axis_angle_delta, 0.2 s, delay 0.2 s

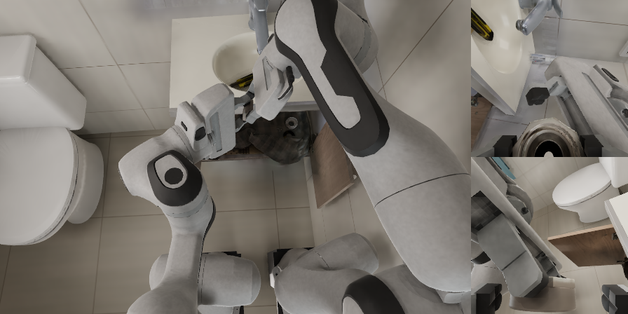R 351 18 617, -40 57 -72, 86 -4 -50, 77. L 344 32 612, 53 -84 -9, 16 -1 99, 47. Camera 29 56 1199, 33 0 -94, -5 -100 -2

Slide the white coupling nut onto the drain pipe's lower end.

right position: -0.5 0.3 0.4; rotation: 0.35 0.44 -0.83 2.4; gripper: 7.8
left position: 0.1 0.0 0.0; rotation: 0.21 0.95 -0.24 0.1; gripper: 4.1
